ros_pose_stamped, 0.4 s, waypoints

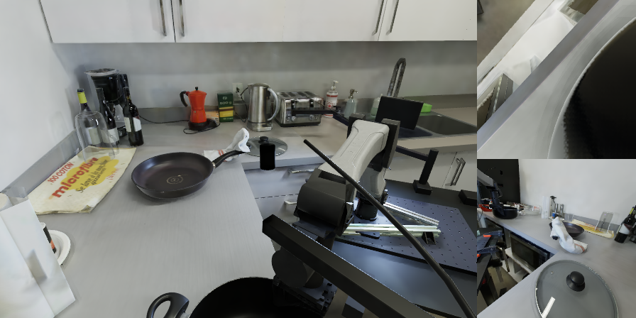R 194 439 63, 4 12 -99, 27 96 12, 9. Camera 147 779 543, 33 -83 -45, -93 -36 0
pose: {position: {x: 0.1938, y: 0.4388, z: 0.0628}, orientation: {x: 0.135, y: 0.989, z: 0.061, w: 0.014}}
gripper: {position: 0.0095}

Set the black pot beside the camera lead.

pose: {position: {x: 0.1928, y: 0.4365, z: 0.0595}, orientation: {x: 0.132, y: 0.990, z: 0.055, w: 0.008}}
gripper: {position: 0.0418}
